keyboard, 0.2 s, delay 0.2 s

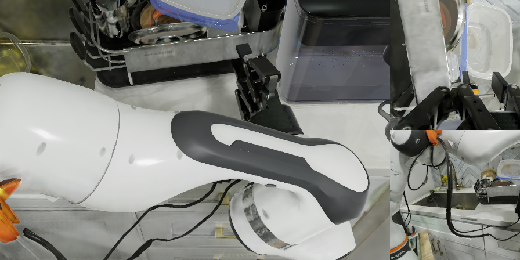R 77 614 490, -32 -6 95, 15 -99 -1, 34. Camera 782, 0 87 50, 100 0 0

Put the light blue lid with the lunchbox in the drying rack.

> x1
